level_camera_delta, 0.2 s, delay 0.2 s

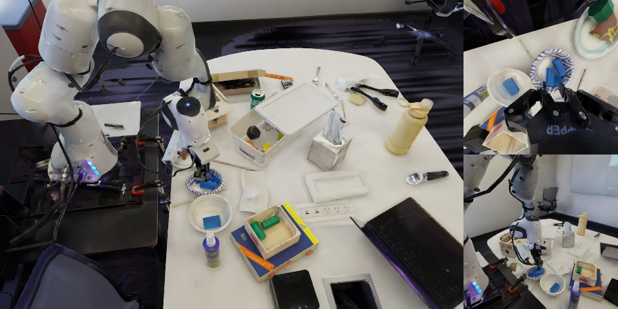R -94 979 700, 6 100 1, 21 -3 98, 36. Camera 1087, 0 78 63, 100 0 0

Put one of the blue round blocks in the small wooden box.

R496551506495504495501
